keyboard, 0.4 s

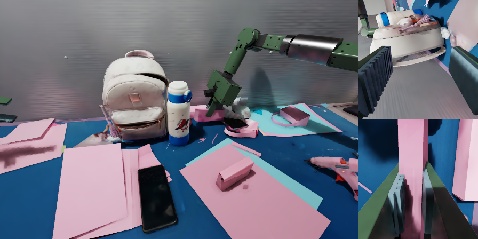R 116 330 526, -33 94 -5, -16 0 99, 11. L -456 208 349, 91 34 25, -36 93 5, 53. Base. Head 0 34. Camera 394, 0 57 82, 100 0 0

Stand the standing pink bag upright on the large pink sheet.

R> r15 w1 x5 L> x1
